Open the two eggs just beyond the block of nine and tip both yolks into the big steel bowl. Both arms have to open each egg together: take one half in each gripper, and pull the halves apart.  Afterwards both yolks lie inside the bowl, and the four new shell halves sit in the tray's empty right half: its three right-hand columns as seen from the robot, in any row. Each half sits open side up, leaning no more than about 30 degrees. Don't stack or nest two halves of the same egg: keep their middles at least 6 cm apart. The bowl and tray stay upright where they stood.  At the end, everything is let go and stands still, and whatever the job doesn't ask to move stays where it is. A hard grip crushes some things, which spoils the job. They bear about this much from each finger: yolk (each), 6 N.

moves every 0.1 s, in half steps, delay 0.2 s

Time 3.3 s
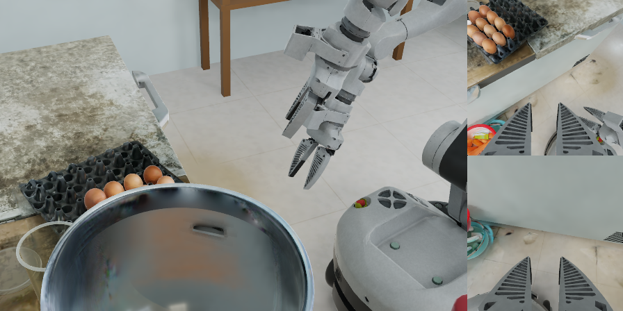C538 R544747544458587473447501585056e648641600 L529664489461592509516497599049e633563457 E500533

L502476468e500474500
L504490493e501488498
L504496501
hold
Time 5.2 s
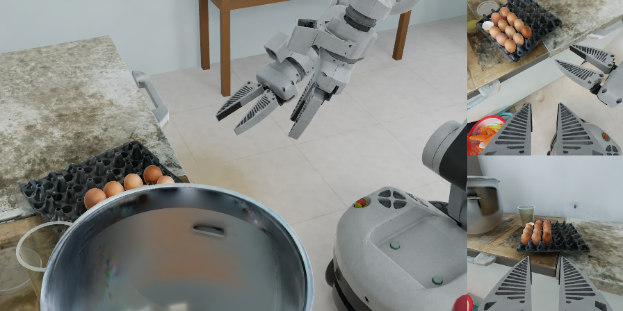C538 R493657497424532443440500580056e617641607 L530660483463592506514499599049e633557457 E500533

R489436488494500508500e475492505
R496478495
R499492497
R501494498
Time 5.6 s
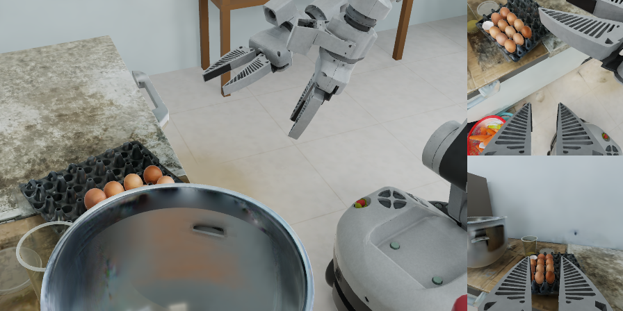C538 R490641493422522441440501580056e608638609 L530660483463592506514499599049e633557457 E500533

R501494498
R501494498
R501494498
R501496498
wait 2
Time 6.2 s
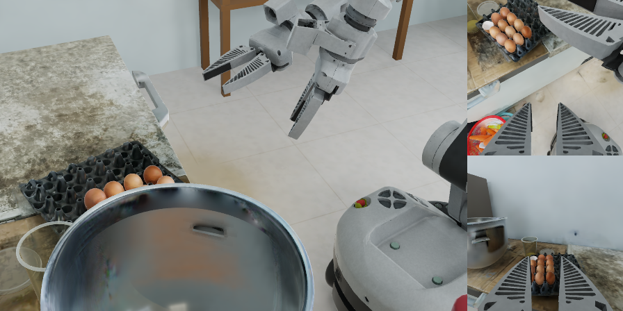C538 R490640493422522441440501580056e607638609 L530660483463592506514499599049e633557457 E500533

hold
B505499499
B509497499
B514496499
B518495500
B520494500
B521493500
B521493500
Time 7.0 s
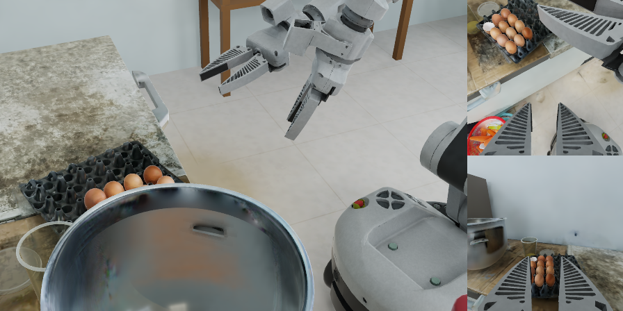C538 R487640492422522441440501580056e605638608 L527660482463592506514499599049e631557456 E500533

B521493500
B521493500
B521493500
B522493500
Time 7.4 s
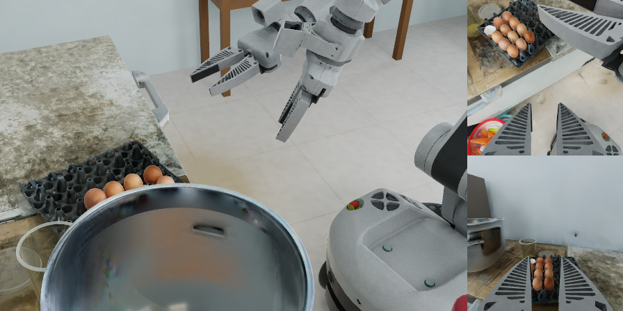C538 R483640490422522441440501580056e601638606 L523660480463592506514499599049e626557455 E500533

B522493500
B522492500
B522492500
B521492500
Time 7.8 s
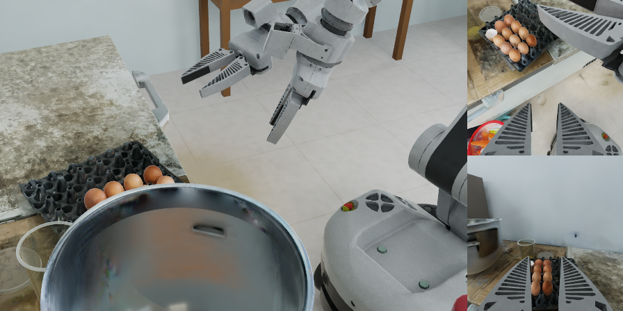C538 R478640489422522441440501580056e596638605 L518660479463592506514499599049e621557453 E500533

B521493500
B521493499
B521493500
B521493500
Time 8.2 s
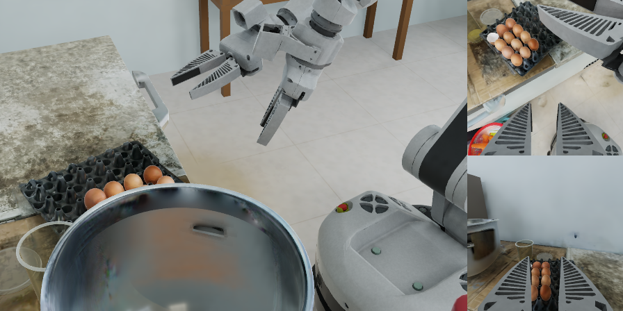C538 R473640487422522441440501580056e591638603 L513660477463592506514499599049e617557452 E500533

B521493500
B521493500
B521493500
B521492500
